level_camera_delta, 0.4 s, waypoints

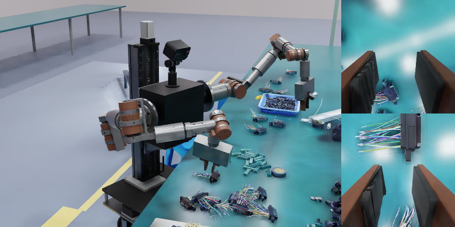R 158 770 1473, -3 92 40, 91 19 -37, 23. L 701 700 2017, 10 99 -1, -64 6 -76, 31. Base. Camera 861, 0 34 94, 100 0 0

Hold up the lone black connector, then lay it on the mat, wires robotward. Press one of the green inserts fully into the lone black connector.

R500500500500500500499 L486461413503505479499 B500500500
